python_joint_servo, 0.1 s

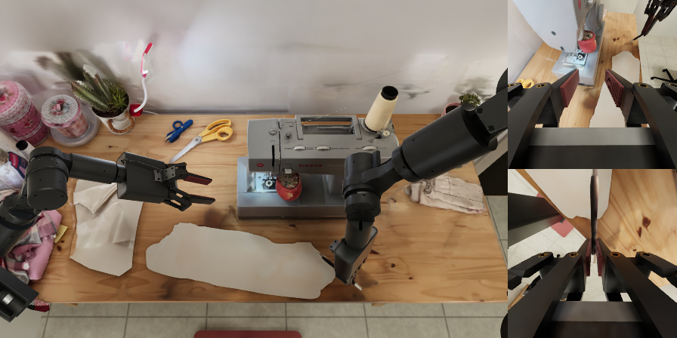R joints 35 77 -49 -108 130 39 34, 219 -260 115, -12 -14 -98, 75 -67 1, 8. L joints 58 80 -75 -114 -53 81 14, 404 89 213, 14 -73 -67, -98 -20 1, 45. Camera 24 -28 1050, 47 0 -88, 1 -100 0
right.servo_j([0.603, 1.346, -0.860, -1.888, 2.276, 0.674, 0.596])
right.gripper.move(0.008)
left.servo_j([1.008, 1.390, -1.317, -1.984, -0.921, 1.407, 0.253])
left.gripper.move(0.045)

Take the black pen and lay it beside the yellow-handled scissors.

right.servo_j([0.640, 1.353, -0.762, -1.793, 2.311, 0.825, 0.439])
right.gripper.move(0.000)
